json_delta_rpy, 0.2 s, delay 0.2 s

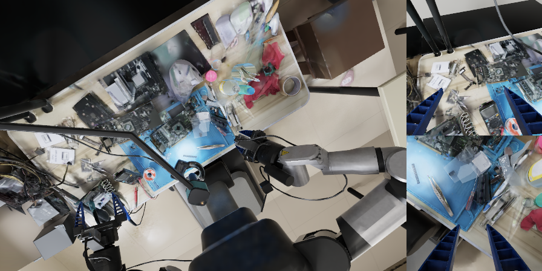R 211 -225 121, 22 25 -94, 57 -82 -9, 43. L 342 314 262, 78 -23 -59, -27 -96 2, 102. Camera 582 -104 1003, -30 0 -95, -49 -86 15

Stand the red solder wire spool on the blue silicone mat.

{"right": {"position": {"x": 14.7, "y": -19.4, "z": 12.1}, "rotation": {"roll": -2.0, "pitch": 3.0, "yaw": -5.7}, "grip": 0.43}}
